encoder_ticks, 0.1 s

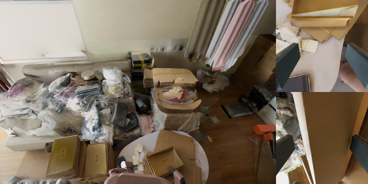R joints 62 -79 -86 -99 71 34 21, 298 -275 86, 71 46 -54, -50 -22 -84, 75. L joints -72 -90 151 -124 9 75 12, 266 20 151, 27 -59 -76, -91 -42 0, 62. Camera -60 5 1428, 70 4 -71, 7 -100 1
2749,1154,1065,924,2857,2432,2285,75,1225,1021,3766,634,2145,2906,2182,62

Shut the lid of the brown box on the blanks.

2737,1162,1066,930,2873,2420,2262,76,1225,1021,3766,634,2145,2906,2182,61
